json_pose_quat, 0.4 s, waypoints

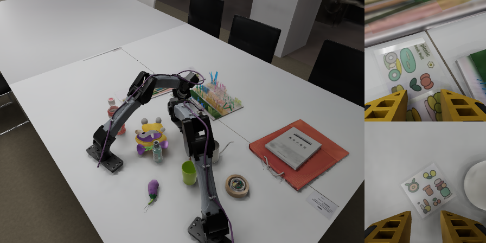R 339 31 66, 45 -22 -87, -44 -90 0, 27. L 590 325 21, 42 52 -74, 78 -62 1, 31. Camera -357 -445 956, 57 45 -69, 62 -78 0
{"right": {"position": [0.339, 0.031, 0.066], "rotation": [0.059, 0.940, -0.220, 0.252], "gripper": 0.027}, "left": {"position": [0.590, 0.325, 0.021], "rotation": [0.151, -0.840, -0.408, -0.325], "gripper": 0.031}}

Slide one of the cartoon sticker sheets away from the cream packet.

{"right": {"gripper": 0.025}, "left": {"position": [0.589, 0.328, 0.009], "rotation": [0.155, -0.844, -0.403, -0.319], "gripper": 0.029}}
